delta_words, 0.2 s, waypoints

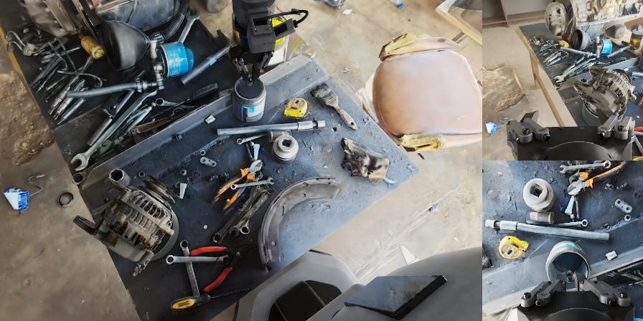R 24 620 442, 0 100 0, -97 -1 -23, 14. L -320 490 -108, -16 56 81, 98 0 19, 90. Camera 766, 1 93 36, 100 -1 0

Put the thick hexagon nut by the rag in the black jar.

R down 5 close 14
